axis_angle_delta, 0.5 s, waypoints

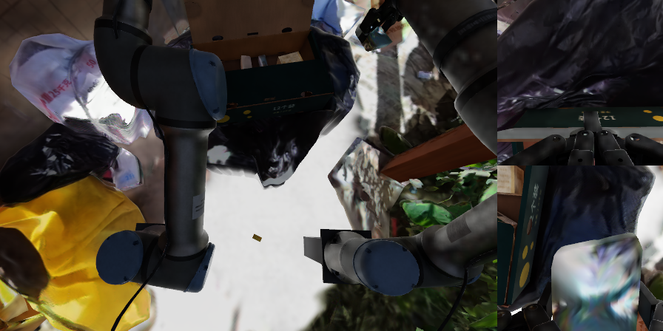R 656 -351 640, 0 9 -100, 46 -88 -8, 72. L 792 97 710, -1 9 -100, 23 -97 -9, 0. Camera 72 -2 1202, 27 3 -96, 3 -100 -2

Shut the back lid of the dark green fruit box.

right position: 0.0 0.0 0.0; gripper: 3.2
left position: -0.2 0.3 -2.8; rotation: 0.30 -0.91 -0.29 0.3
